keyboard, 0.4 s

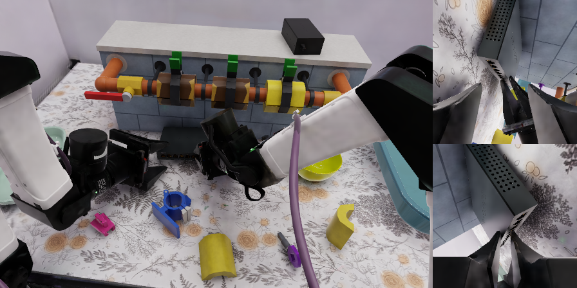R -15 482 468, -20 61 77, 17 79 -59, 14. L -105 471 447, 41 36 84, 14 -93 33, 61. Camera 519, 3 69 72, 100 -4 0

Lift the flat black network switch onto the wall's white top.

R> x14
